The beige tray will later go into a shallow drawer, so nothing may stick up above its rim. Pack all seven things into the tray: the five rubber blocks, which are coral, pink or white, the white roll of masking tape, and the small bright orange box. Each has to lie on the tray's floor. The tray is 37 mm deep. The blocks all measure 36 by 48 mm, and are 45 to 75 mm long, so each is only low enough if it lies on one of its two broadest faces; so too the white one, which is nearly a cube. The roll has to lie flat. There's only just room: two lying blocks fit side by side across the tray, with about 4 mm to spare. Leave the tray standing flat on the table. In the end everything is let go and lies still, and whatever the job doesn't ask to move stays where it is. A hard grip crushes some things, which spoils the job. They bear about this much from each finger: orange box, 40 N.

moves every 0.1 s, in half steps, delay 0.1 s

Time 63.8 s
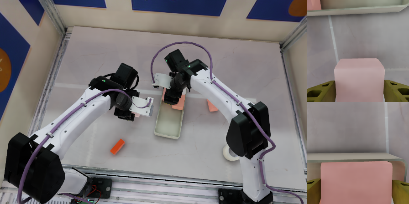C567 R521691343476596515521490597073 L485677317525596514481519404052

R502486516511494527490
R500488516508494521490
R500492518507496513490
R500492516507496507490
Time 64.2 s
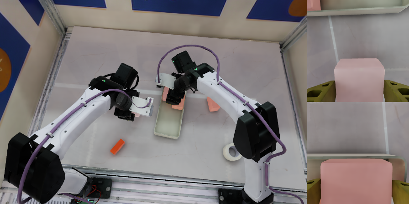C567 R522692343466593516521491597073 L485677317525596514481519404052

R501494514507496505490
R503494512506496503490
R503494510504496504490
R505494508504496504490
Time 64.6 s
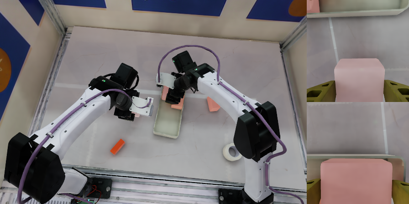C567 R521692344464592517521490597073 L485677317525596514481519404052

R505494508504496502490
R505494508
R507494507
R505494508
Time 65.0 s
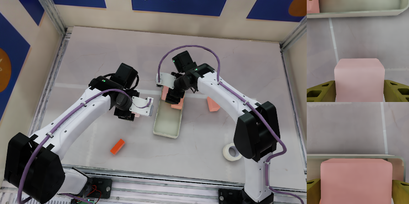C567 R521692344464592517521490597073 L485677317525596514481519404052

R505494508
R505494506
R505494506
R505494506
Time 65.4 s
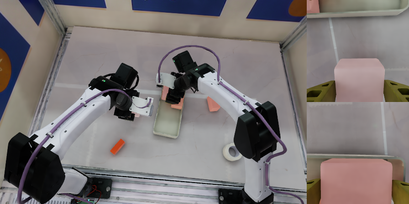C567 R521692344463591517519490598073 L485677317525596514481519404052

R505494506
R504496504
R502496502
R502496502
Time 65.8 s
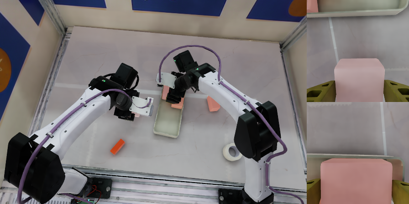C567 R521692345463591517519489598073 L485677317525596514481519404052

R502496502
R502496500
R502496500
R502496500
R500496500
R500496500
R500496500
hold
R500496500
hold
R500496500500502500514
R500496500500502500510
R500496500500500502506
R496496498
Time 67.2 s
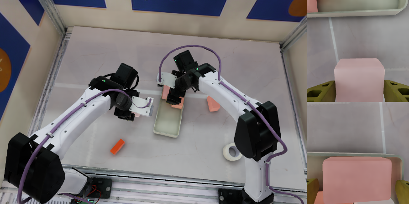C567 R522692345464591518520488597083 L485677317525596514481519404052

R496496496
R496496496
R496496496
R492466501502500504500
R491436507505500506500
R491434507505500506500
R494410501502500504500 L514498503
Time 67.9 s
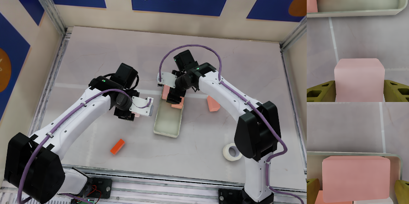C567 R522690346464591519520488597082 L485677317525596514481519404052

R499398490498500502500 L526496503500502500490
R502398482494500501500 L535494505
R522416476493494513500 L549496503
R543438470490488525500 L558500500494502505490
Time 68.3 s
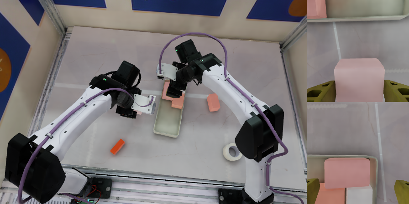C567 R521677348462590522520485597082 L488674319527595517480523405052

R567468463489486529500 L560500498492500505490
R574488460489484531500 L558498496492498505490
R566498459493482531500 L550500495490496505490
R553496467499478532506 L552502493491496507490
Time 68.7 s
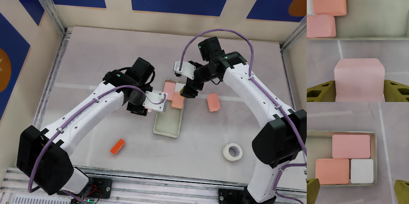C567 R536674344453587516522494597082 L499671321528595517478523405052

R547490471505478532506 L555504490491496507490
R548488475507478531500 L555506488493498507490
R552490475507478529500 L555516486492498505490
R552494475507478529500 L555524486492496505490
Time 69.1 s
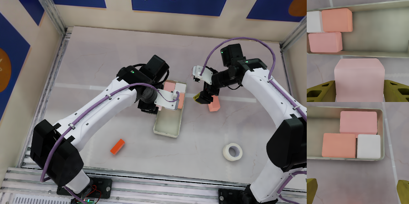C567 R548676340444582512520499598087 L507668321527595517478523405052

R551498471505480530500 L555532486493496507490
R553504463501480530500 L551538487493496507490
R552506459499480532500 L549540487494496505490
R548508455495480533500 L543540490496496504490
